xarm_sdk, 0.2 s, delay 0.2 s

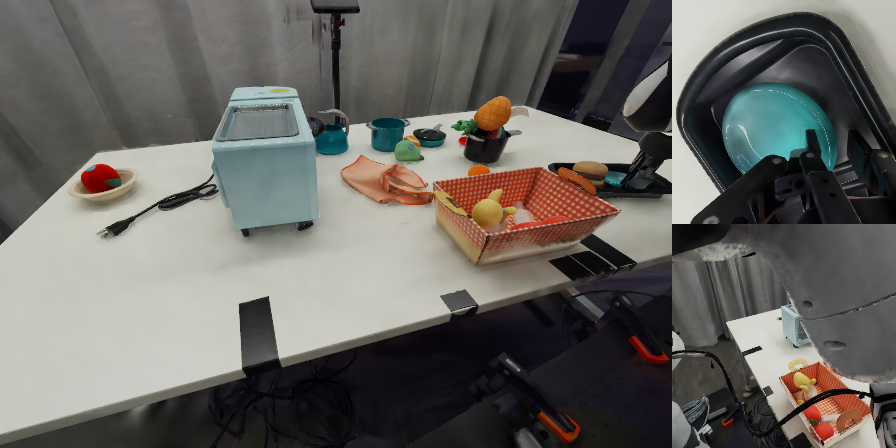R 392 -507 23, 14 -27 -95, -44 84 -31, 27. Camera 141 390 382, 73 -31 -61, -41 -91 -2
arm.set_servo_cartesian([391.7, -507.0, 23.1, -162.0, 0.1, -152.5])
arm.set_gripper_position(264)

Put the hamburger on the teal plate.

arm.set_servo_cartesian([416.7, -480.8, 104.7, -168.4, 1.9, -168.0])
arm.set_gripper_position(261)
